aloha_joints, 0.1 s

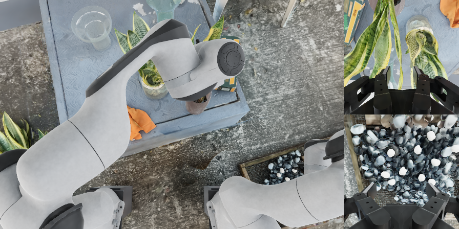R joints -59 41 -8 -138 37 171 -73, 114 -670 181, -3 10 -99, -96 -28 0, 85. L joints 15 2 -62 -107 36 113 50, 500 -81 698, 47 24 -85, -44 90 2, 40. Camera 113 -47 1406, 26 2 -96, 0 -100 -2
[0.259, 0.037, -1.074, -1.861, 0.623, 1.974, 0.874, 0.47, -1.031, 0.716, -0.132, -2.403, 0.646, 2.977, -1.273, 1.00]

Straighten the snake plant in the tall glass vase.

[0.260, 0.084, -1.065, -1.889, 0.667, 2.023, 0.846, 0.47, -1.031, 0.716, -0.132, -2.403, 0.646, 2.977, -1.273, 1.00]
